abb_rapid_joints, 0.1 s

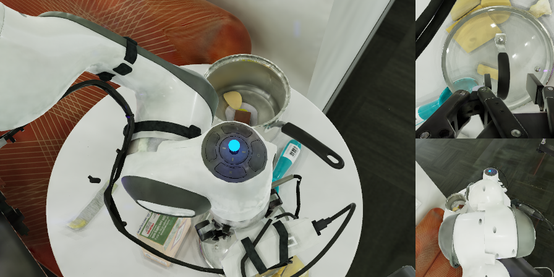R joints -48 39 4 -104 7 147 -125, 492 -452 76, 14 3 -99, -95 29 -13, 46. Camera 253 -644 875, 34 39 -86, 75 -66 0
MoveAbsJ [-48.2,39.4,4.1,-103.7,7.1,147.0,-125.1], vmax, fine, tool0;
g_MoveTo 46.3;

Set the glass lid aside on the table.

MoveAbsJ [-48.6,39.9,4.6,-103.6,8.6,148.7,-126.0], vmax, fine, tool0;
g_MoveTo 46.2;
